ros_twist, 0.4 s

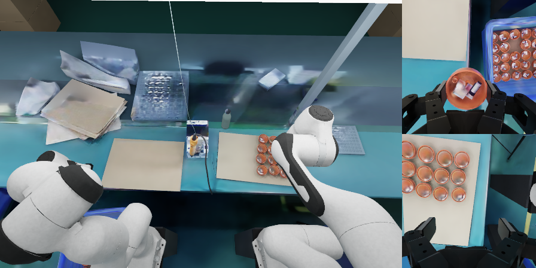R 325 -306 304, -2 2 -100, -100 0 2, 85. L 261 614 100, 0 1 -100, -100 -1 0, 51. Camera -13 33 1141, 47 1 -88, 1 -100 0

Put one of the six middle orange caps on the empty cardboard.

right_twist: {linear: {x: 0.000, y: 0.000, z: 0.000}, angular: {x: 0.00, y: 0.00, z: 0.00}}
right_gripper: {position: 0.085}
left_twist: {linear: {x: 0.098, y: -0.068, z: 0.021}, angular: {x: -0.01, y: 0.00, z: -0.22}}
left_gripper: {position: 0.011}
